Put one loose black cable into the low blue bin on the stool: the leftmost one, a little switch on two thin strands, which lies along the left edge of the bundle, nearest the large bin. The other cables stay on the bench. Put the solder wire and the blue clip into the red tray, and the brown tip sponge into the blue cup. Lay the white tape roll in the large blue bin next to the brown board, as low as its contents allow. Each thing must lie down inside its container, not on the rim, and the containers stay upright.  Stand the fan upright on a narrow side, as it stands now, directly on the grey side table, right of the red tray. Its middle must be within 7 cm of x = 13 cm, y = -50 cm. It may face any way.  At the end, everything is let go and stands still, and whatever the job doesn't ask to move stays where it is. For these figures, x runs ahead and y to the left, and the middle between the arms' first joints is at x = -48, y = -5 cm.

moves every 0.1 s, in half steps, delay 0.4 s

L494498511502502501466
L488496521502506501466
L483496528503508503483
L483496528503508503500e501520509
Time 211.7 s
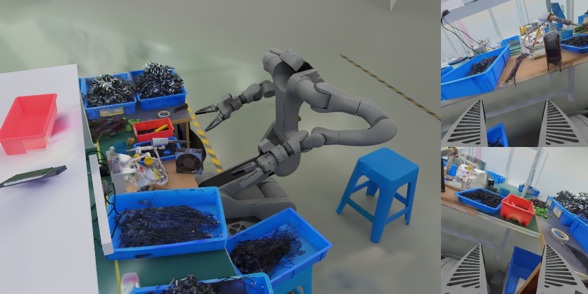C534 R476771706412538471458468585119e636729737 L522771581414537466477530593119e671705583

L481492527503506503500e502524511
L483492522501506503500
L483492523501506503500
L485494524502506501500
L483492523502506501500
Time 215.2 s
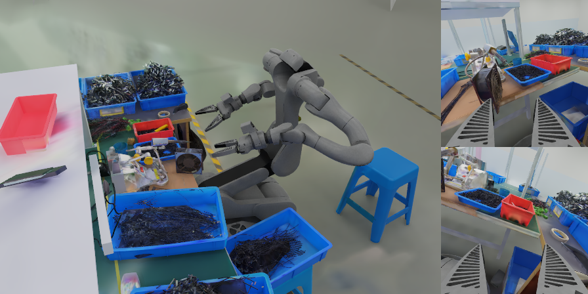C534 R476771706412538471458468585119e636729737 L497761623406532506511514598084e646724568

L487488517498504499500
L486488520500506500500
L483484523499506502500e461506485
L484488526500506500500e459508485
L482486521500506500500
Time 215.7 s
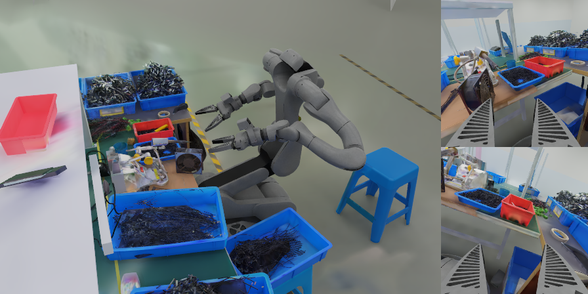C534 R476771706412538471458468585119e636729737 L493758629406533511517514598084e638727564

L484486515
L484488515500504500500
L484488520500506500500
L482484521500506500500
L483486522500506500500
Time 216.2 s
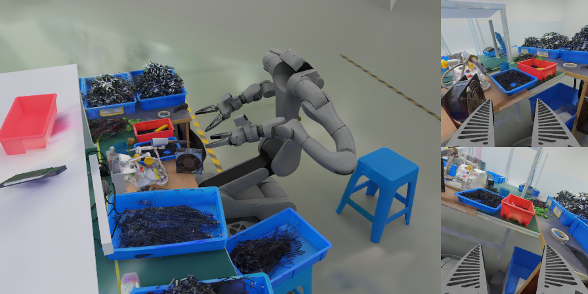C534 R476771706412538471458468585119e636729737 L490756635407533516522512597084e629730562

L480484520498506499500e453514495
L486488516e459510496
L483482513499504502500
L484486520500506500500
L485490524501506498500
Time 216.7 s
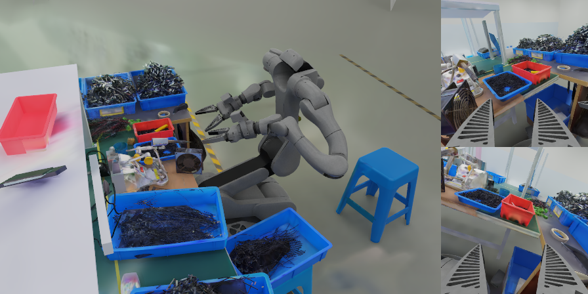C534 R476771706412538471458468585119e636729737 L487754641409534522527511596084e621735562

L482484521500506500500
L482484521
L483486522500504500500e451522512
L488488515
L489490513498504499500
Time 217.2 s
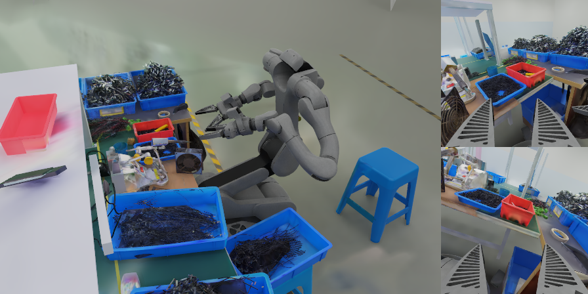C534 R476771706412538471458468585119e636729737 L484751646410535526531510594084e611738562

L489492519499506497500
L483486522501506498500
L483484523501506498500
L483484523500506500500
L481484523500506500500
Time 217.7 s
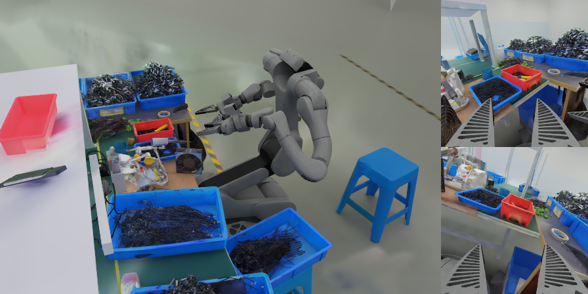C534 R476771706412538471458468585119e636729737 L481749651412536529535510593084e602742563

L485488524499506497500e451482495
L484486520e452476491
L479480516500504500500
L482482521
L484486526500506500500
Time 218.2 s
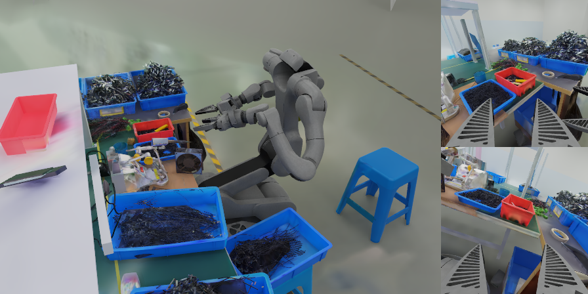C534 R476771706412538471458468585119e636729737 L477747658414538534540508591084e591743565

L484488526500508500500e462474494
L485488524501506498500e461468490
L482484519501504498500
L480482520500504500500
L483486522500506500500
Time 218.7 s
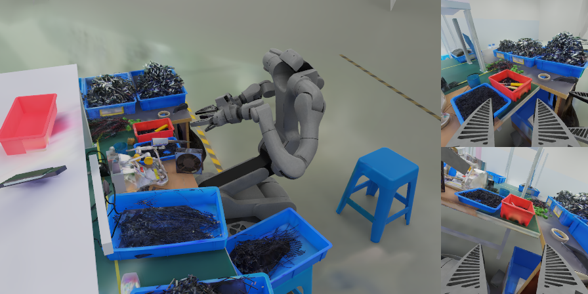C534 R476771706412538471458468585119e636729737 L474744663416539538544508589084e580739565

L487492525499506497500e465472498
L486494527499506497500e463468497
L478484520500502500500
L481488523501504498500
L484490526
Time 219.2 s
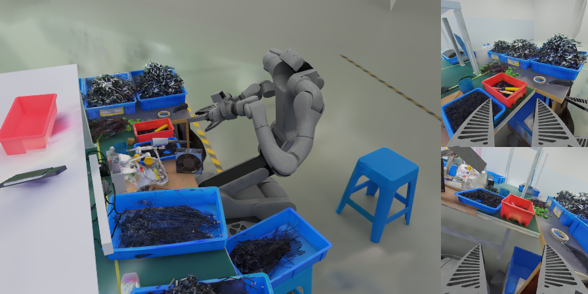C534 R476771706412538471458468585119e636729737 L470742669419540542549507587084e572735565

L484492526501506498500e469476503
L486494527501506498500e470472502
L482490521
L483492523501504498500
L482494525
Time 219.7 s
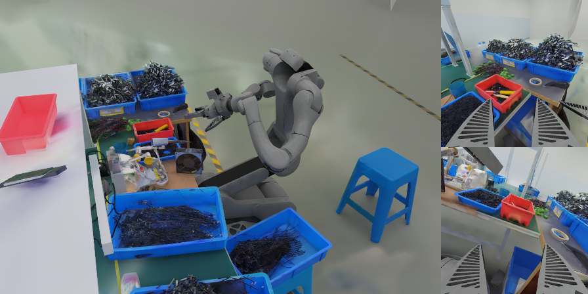C534 R476771706412538471458468585119e636729737 L466740675421542545552506585084e563730567

L484498526499504497500
L486500527e471478510
L484498526499504497500e473476509
L480492525
L481496527501504498500
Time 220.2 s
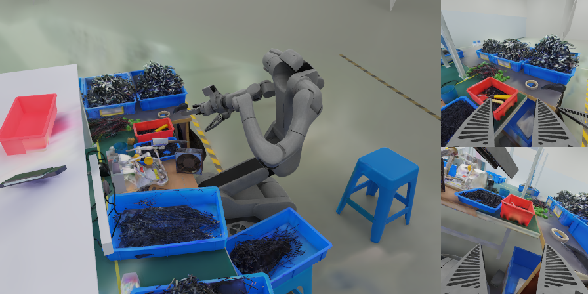C534 R476771706412538471458468585119e636729737 L462739681424543548555504583084e557726569

L484498526
L483500522498504499500
L485504524
L483506523499504497500
L484506526e477484515
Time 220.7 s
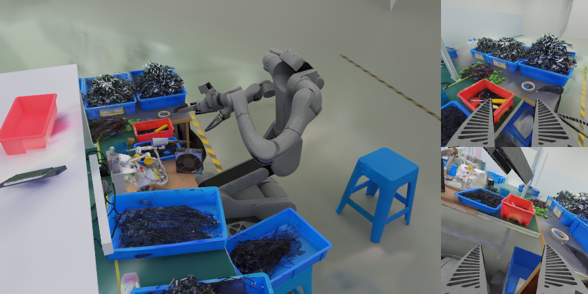C534 R476771706412538471458468585119e636729737 L459739688426545550557503582084e550723573

L481504523
L478500524500502500500
L480500525
L483502523499502497500
L485504524
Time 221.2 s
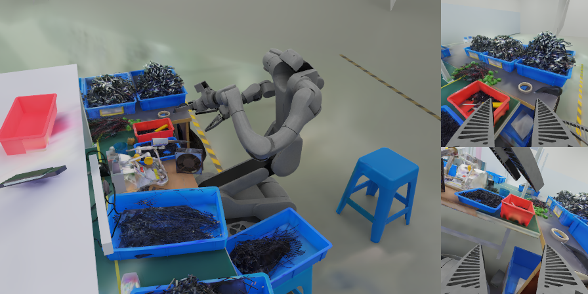C534 R476771706412538471458468585119e636729737 L455741694428547552560503580084e546721577

L485508524
L485510524499502497500
L483508523
L481508523
L483510523
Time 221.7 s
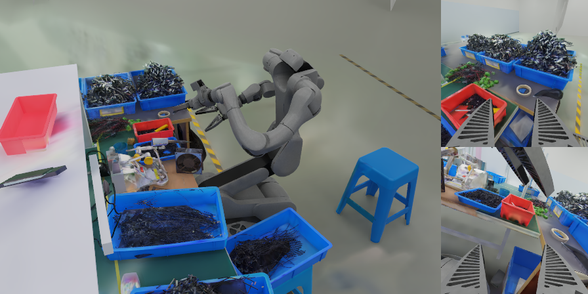C534 R476771706412538471458468585119e636729737 L451743699430548553561502579084e541719581

L483508523499500497500
L483506522
L485508522
L485512522
L483512523499500497500
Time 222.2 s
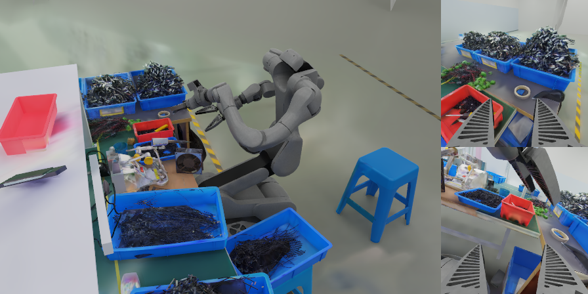C534 R476771706412538471458468585119e636729737 L447746705431550553561502579084e538718586

L483512523
L483512523
L483512522498500499500
L483512522
L484510520
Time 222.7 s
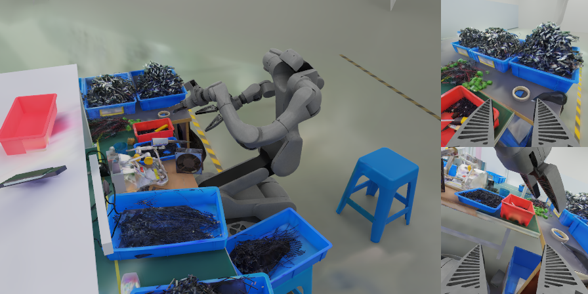C534 R476771706412538471458468585119e636729737 L443749710432552552562501579084e534716592

L484510520501500498500
L482512521
L481512523499500497500
L483512522
L483510522e493500531
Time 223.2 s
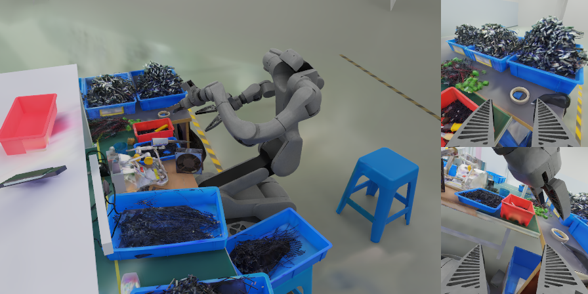C534 R476771706412538471458468585119e636729737 L439753715433553552562501579084e532715597

L483512522498500499500e493502531
L487516523
L488514521
L487512519499500497500
L485508518
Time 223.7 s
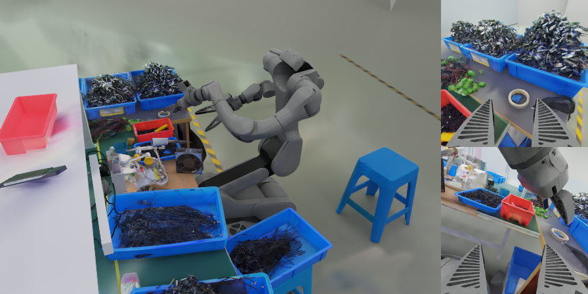C534 R476771706412538471458468585119e636729737 L435756720433554551562501579084e530713603

L487506517
L488506515
L489506513498498499500
L490506511
L492504510
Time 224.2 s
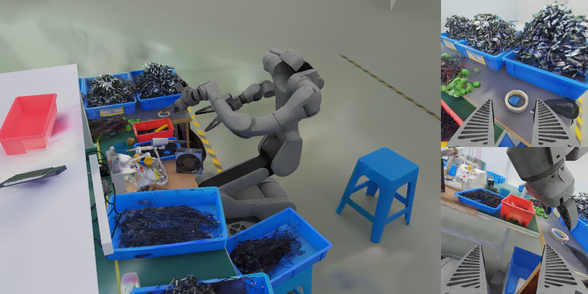C534 R476771706412538471458468585119e636729737 L432760724435556551562500579084e528712609

L493504508
L493504508
L493504508
L493502508
L493502508e495482509
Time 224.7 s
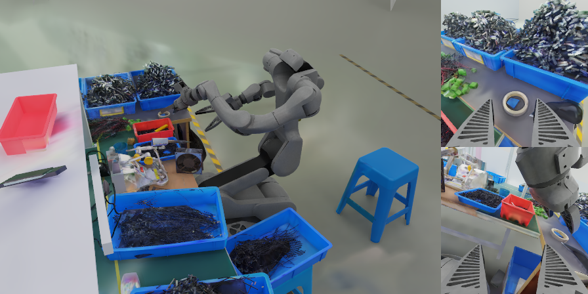C534 R476771706412538471458468585119e636729737 L430762727435557550561501579084e527711613

L493502508498500499500e494480511
L490498505
L493500508
L493504506
L493504508
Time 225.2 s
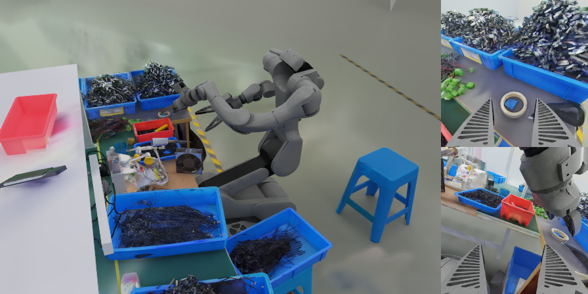C534 R476771706412538471458468585119e636729737 L429764729435557550561501579084e527709615

L493502508
L494500504
L497498501e497486503
L497498501e497488501
L492494497
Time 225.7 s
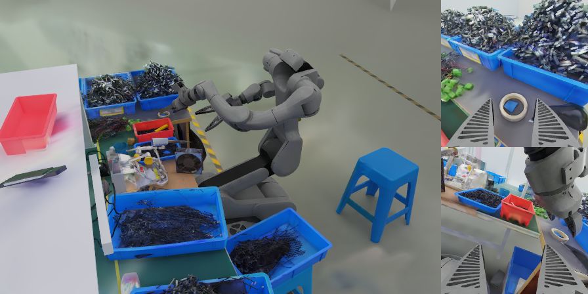C534 R476771706412538471458468585119e636729737 L427765731435558549561501579084e526708617

L495498496
hold
hold
hold
L496510505
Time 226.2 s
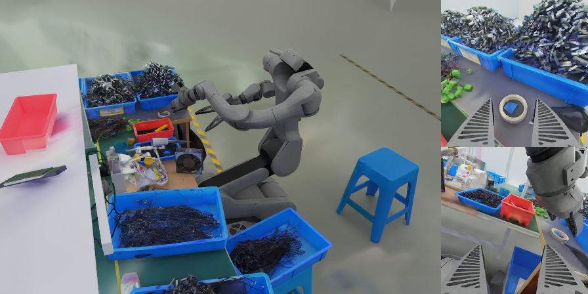C534 R476771706412538471458468585119e636729737 L427764731435558549561501579084e526706618

L491522507
L486526508
L488526508
L490526509
L490526509
L491520507
L493516506
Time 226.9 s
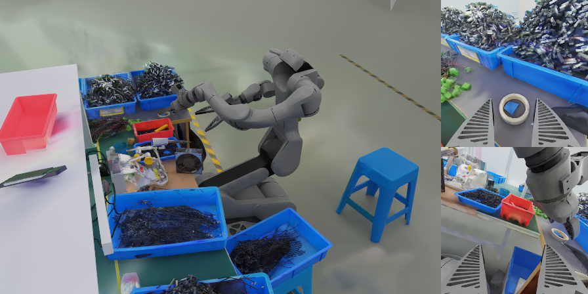C534 R476771706412538471458468585119e636729737 L425768732435558549561501579084e526706620

L497508503501500498495
L499504502501500498495
L500500500500500500490
L499498502500500500490
L499500502500500500490
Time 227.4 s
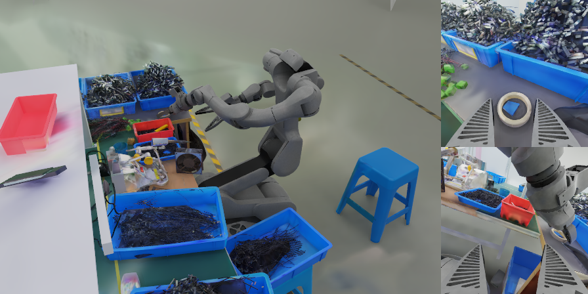C534 R476771706412538471458468585119e636729737 L423773733435558549561501579084e526707624

L500500500500500500490
L500498500500500500490
L500500500500500500490
L500500500500500500495
L500500500500500500495
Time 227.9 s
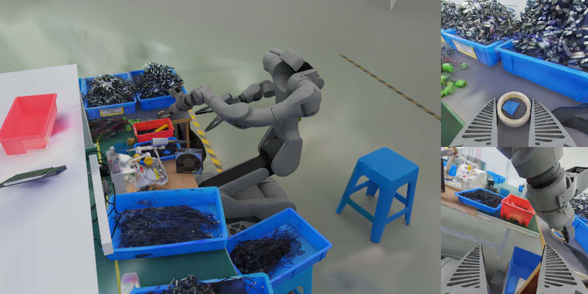C534 R476771706412538471458468585119e636729737 L423774734435558549561501579068e526707624

L500488500500500500495
L500476500500500500505
L500476500
L503476499
L503474499
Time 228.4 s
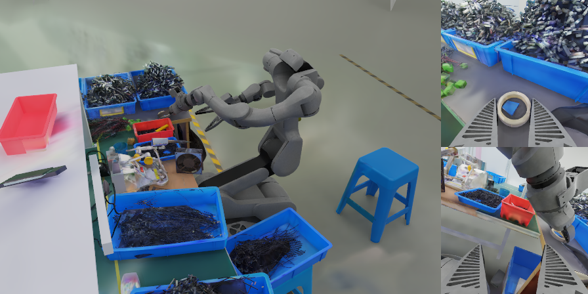C534 R476771706412538471458468585119e636729737 L423773734435558549561501579068e526706624

L501470498e495474496
L501472498e495472496
L497468497
L496470499
L499482497
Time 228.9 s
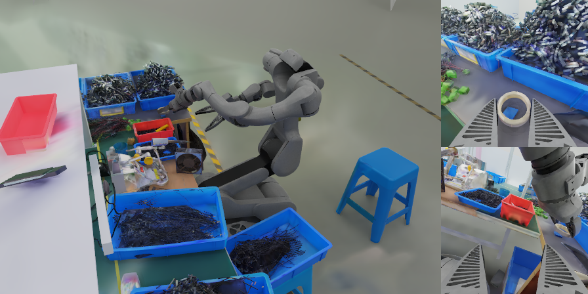C534 R476771706412538471458468585119e636729737 L423767734435558550561500579068e526704623

L501494498
hold
hold
hold
L505496491
